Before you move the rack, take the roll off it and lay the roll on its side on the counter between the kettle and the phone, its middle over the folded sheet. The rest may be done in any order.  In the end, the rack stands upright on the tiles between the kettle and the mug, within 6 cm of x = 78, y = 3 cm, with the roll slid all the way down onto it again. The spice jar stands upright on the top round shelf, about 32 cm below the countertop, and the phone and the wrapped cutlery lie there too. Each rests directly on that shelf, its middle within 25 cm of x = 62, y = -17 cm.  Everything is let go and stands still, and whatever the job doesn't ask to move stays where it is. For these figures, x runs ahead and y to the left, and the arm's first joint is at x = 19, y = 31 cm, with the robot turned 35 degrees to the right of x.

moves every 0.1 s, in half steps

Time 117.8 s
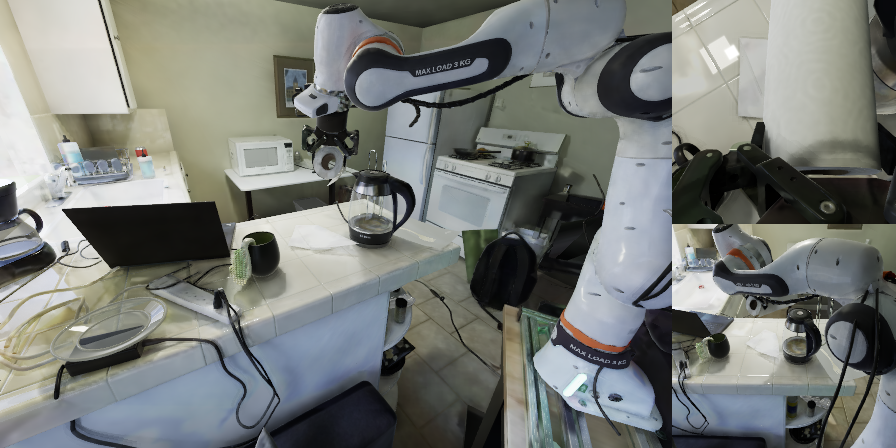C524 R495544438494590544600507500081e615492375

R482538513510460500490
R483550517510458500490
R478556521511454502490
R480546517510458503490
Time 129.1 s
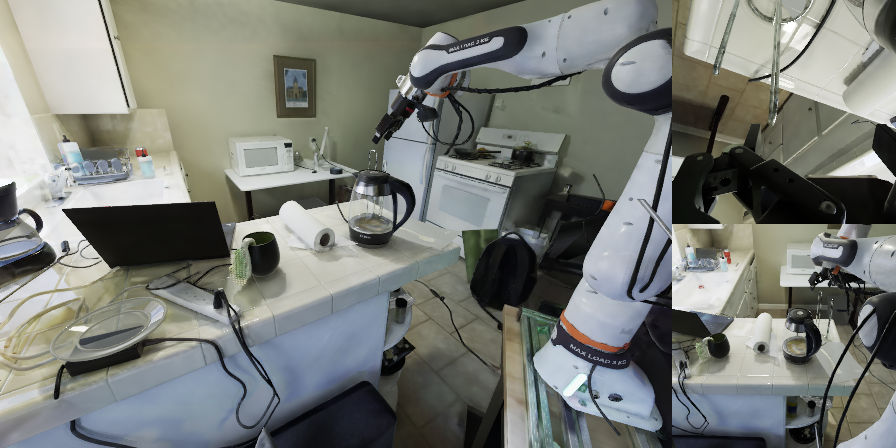C524 R538535497456584531443500418088e633488377

R518512529504524502500
R515512528504522502500
R515510528504520502500
R514510527504520499500
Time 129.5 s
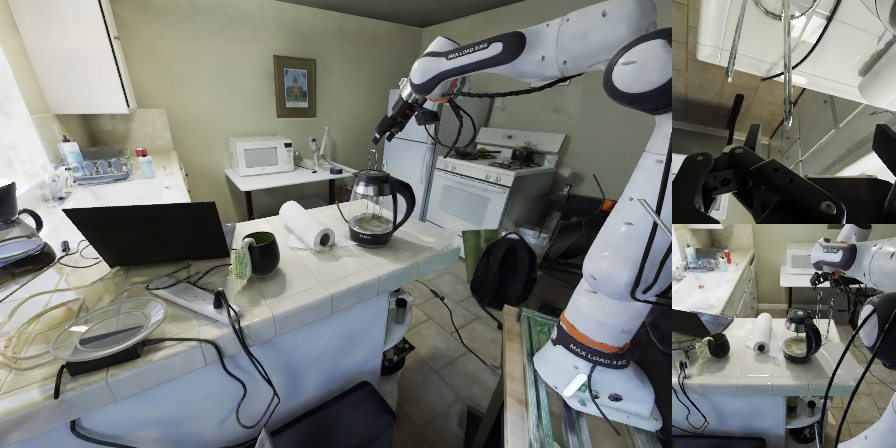C524 R540536500456583536435499424088e633488377

R516510526504520499500
R513510522504516499500
R510508517503512498500
R508506514503508498500
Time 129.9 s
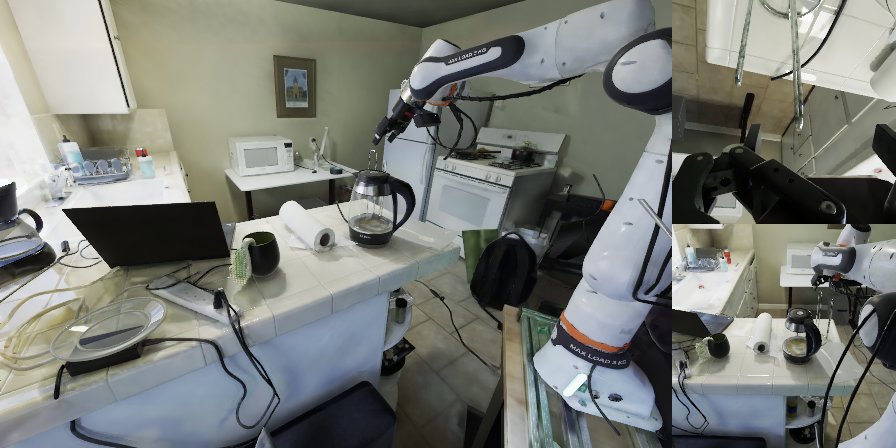C524 R541537502458582538431498428088e633488377

R506504513503506498500
R505504511503504498500
R507504510
R506504508
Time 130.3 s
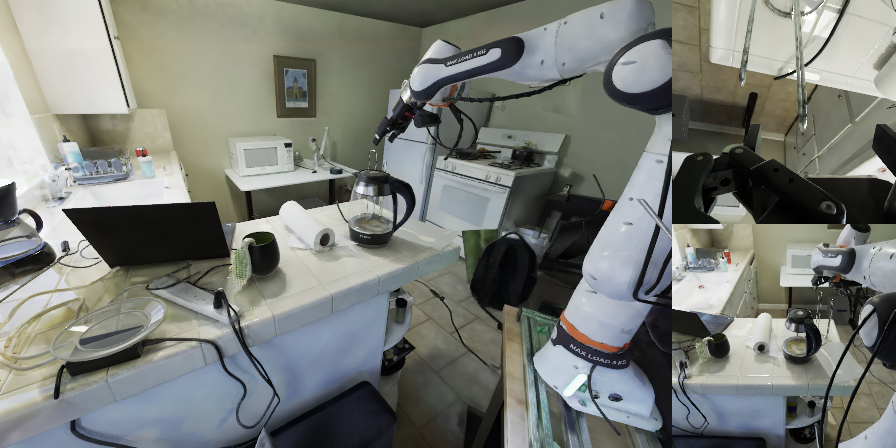C524 R541537503459582540430499428088e633488377

R503502508
R501502504
hold
hold
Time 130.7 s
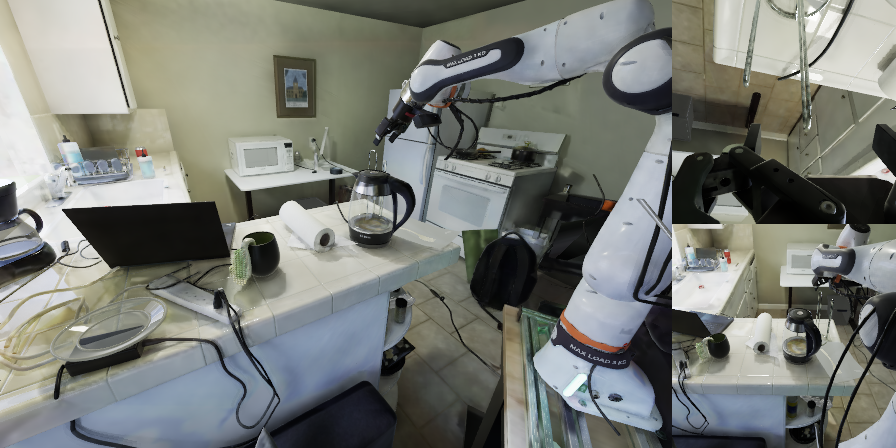C524 R542538503459582541430500429088e633488377

hold
R486522512499500498460
R478538521499500498460
R475540523500500500460
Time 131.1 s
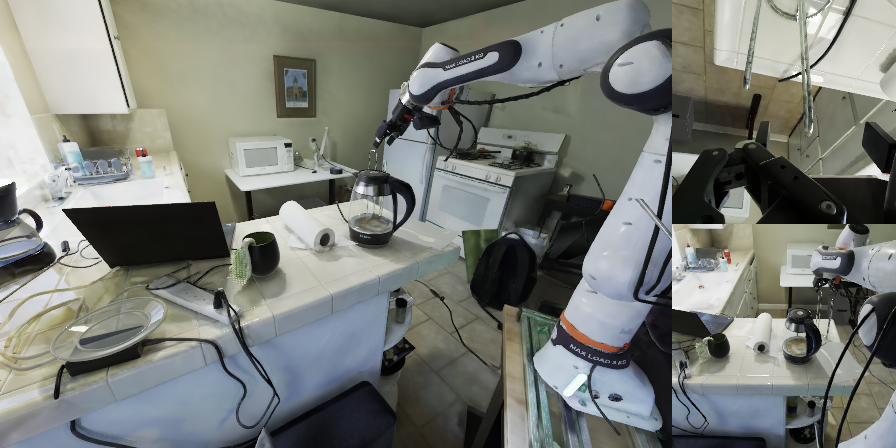C524 R541540504460582540429500429071e632489378

R471542525500500500464
R470536524500498500474
R471530521500498500483
R474520516500498500493
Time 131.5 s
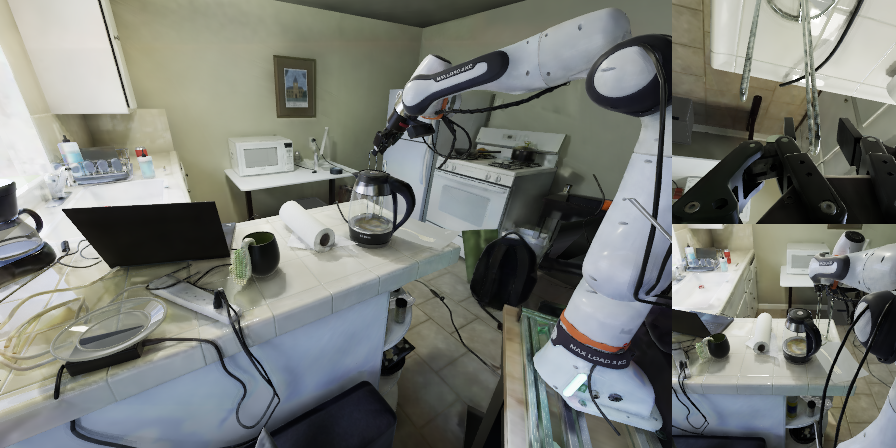C524 R539546507460582540429501429040e630490381

R474516516
R477512516
R477510516
R477510516
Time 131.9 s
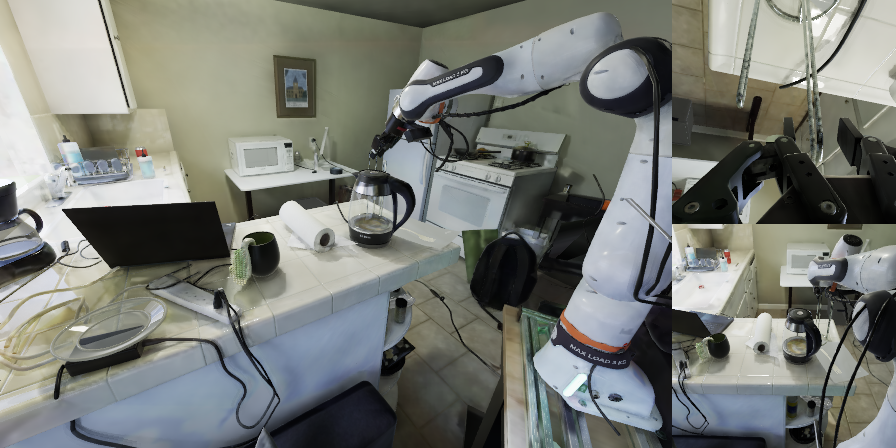C524 R538549508460582540429501429040e629490383

R476510517
R476510515
R478506513
R481502511
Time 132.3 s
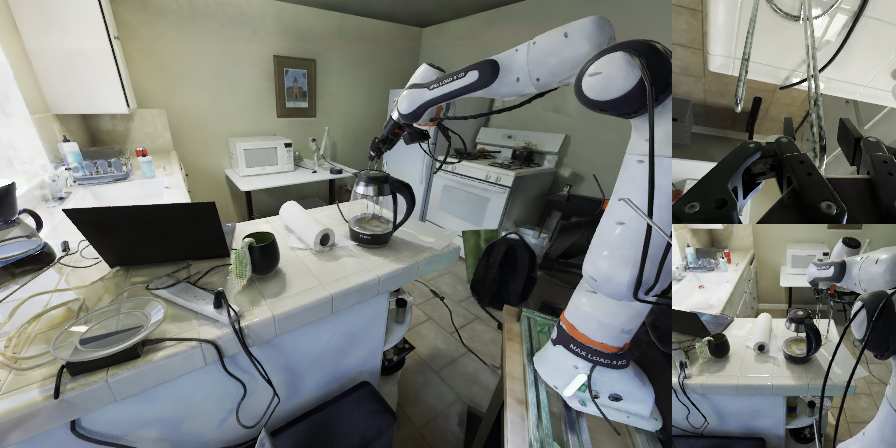C524 R537551509460582540429501429040e628491384

R483498510
R484494509
R483494507
R483496507
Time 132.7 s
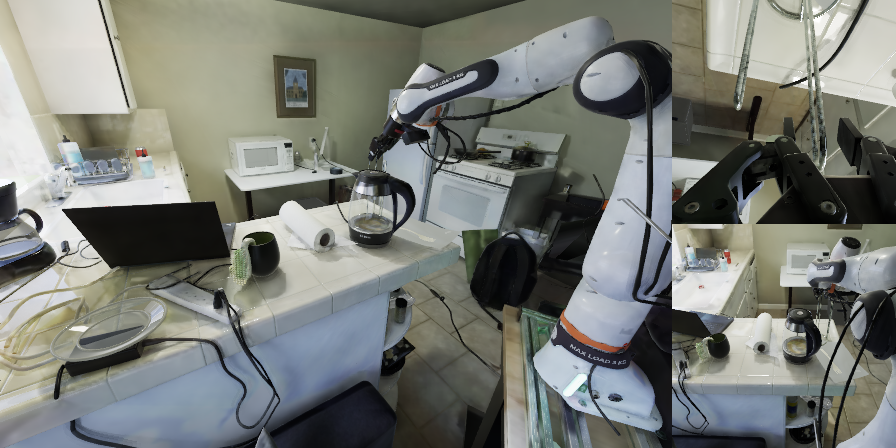C524 R536551509460582541429501429040e627491385

R485498506
R489500505
R495500503
hold
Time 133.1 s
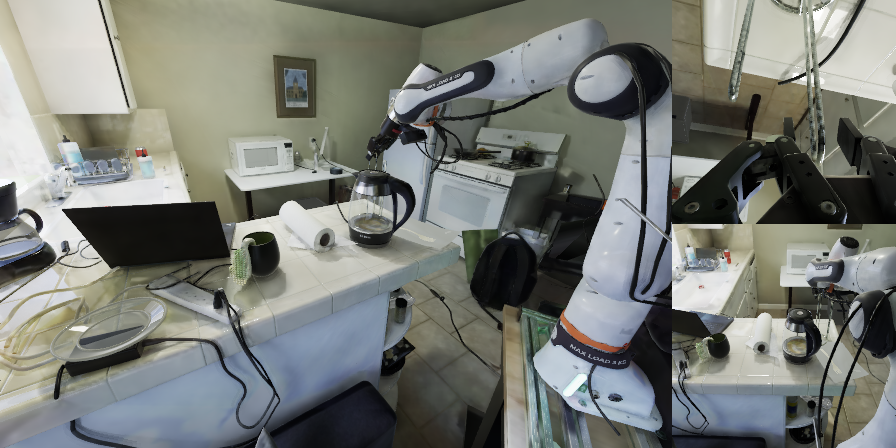C524 R534551511460582541430501429040e626492386

hold
R504500495
R504500495
R504500495
R504500495
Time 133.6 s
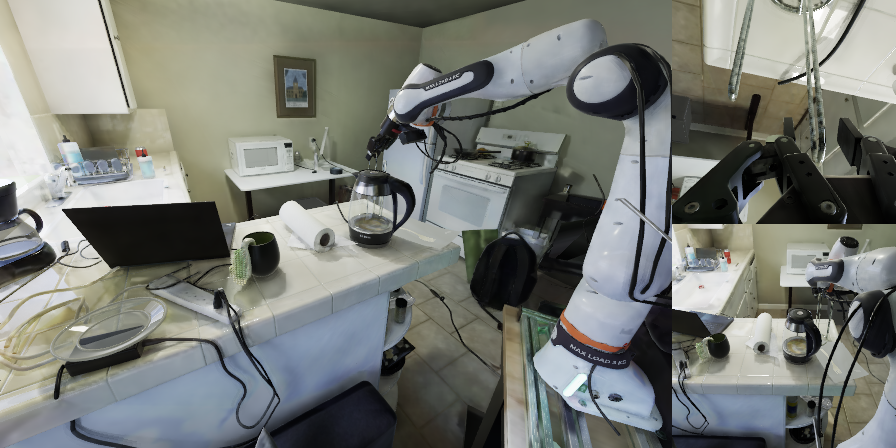C524 R534551511460582541430501429040e626492386

R504500495
R504500495
R502498496
R503498498
R503498498
R503498498
R502498496
hold
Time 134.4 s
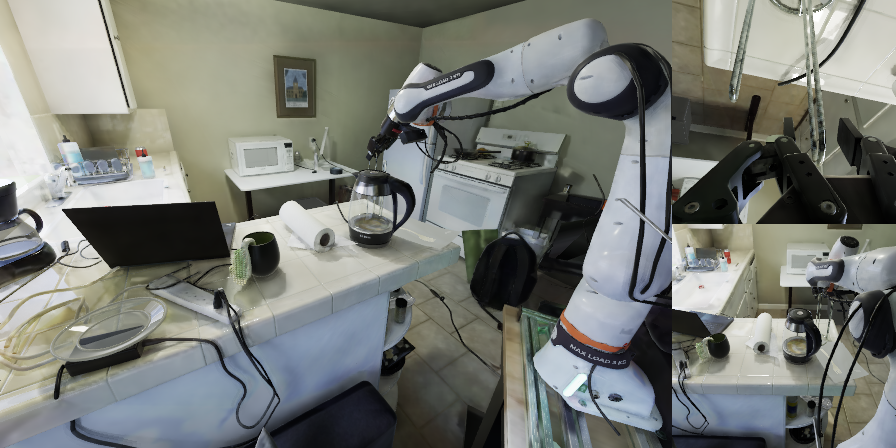C524 R534550510460582540430501429040e626492386

hold
hold
hold
hold
R502502499500500500460
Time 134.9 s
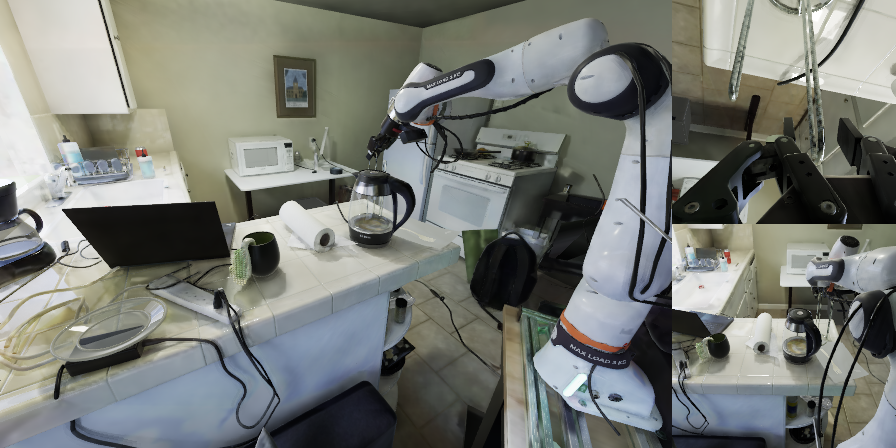C524 R534550510460582540430500429039e626492386

R502502499500500500460
R502502499500500500462
R502502499500500500472
R502500499500500500481
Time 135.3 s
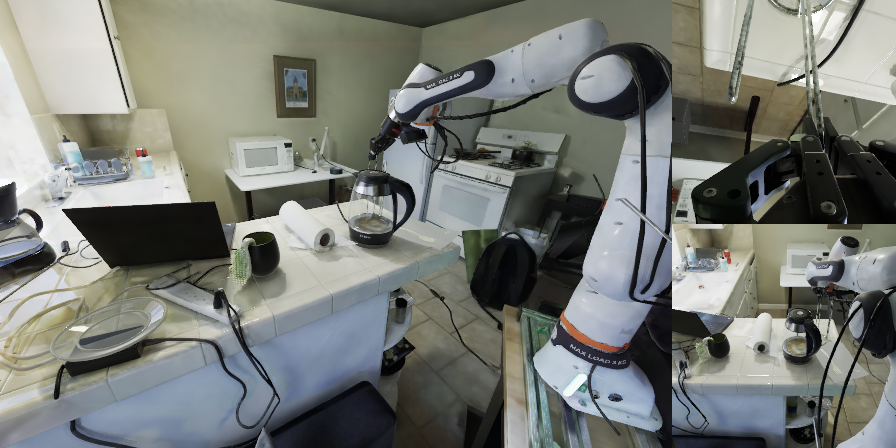C524 R535551510460582540430500429007e626492386

R500500500500500500491
R500500500500500500495
R500500500500500500495
R498490501501500502495
R495480503
R495458503
R493436505
